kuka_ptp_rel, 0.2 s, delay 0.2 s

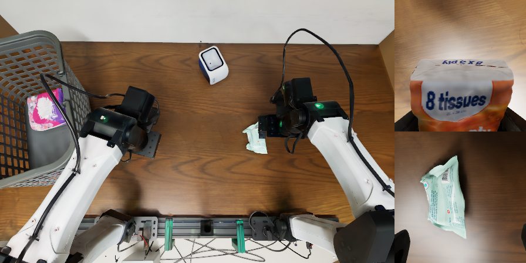R joints 5 86 63 -55 1 5, 300 -222 136, 22 1 -98, 2 -100 0, 91. L joints -18 76 66 -71 -1 -4, 236 177 183, 15 -1 -99, -25 -97 -3, 52. Camera 63 34 789, 33 -1 -94, 0 -100 1

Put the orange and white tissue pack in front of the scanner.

R: GRIP(91.8)
L: PTP_REL {A1 -2.07, A2 3.00, A3 -2.41, A4 3.69, A5 1.26, A6 -0.95}
L: GRIP(47.6)
